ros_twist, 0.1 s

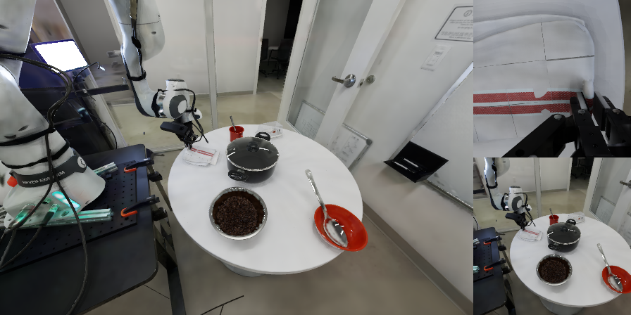R 395 241 41, -1 0 -100, -67 74 1, 9. Camera 298 -501 568, 36 67 -64, 89 -45 3

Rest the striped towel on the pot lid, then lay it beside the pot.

twist: {linear: {x: 0.002, y: 0.001, z: -0.004}, angular: {x: 0.00, y: 0.00, z: 0.00}}
gripper: {position: 0.000}
